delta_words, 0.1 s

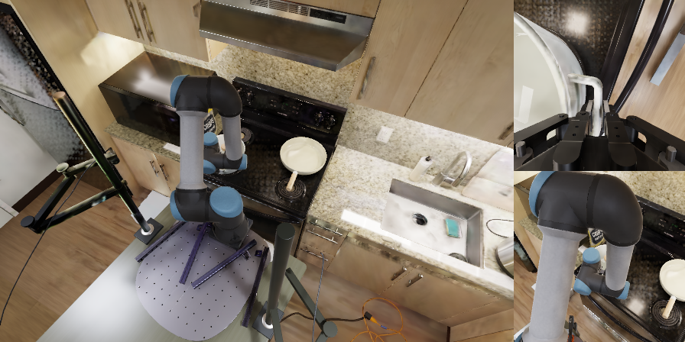R -221 1265 981, 2 99 12, -17 12 -98, 10. Camera 1446, 0 79 61, 100 0 0

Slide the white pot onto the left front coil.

R left 12 down 6 near 25 tipaway 1 cw 2 close 10
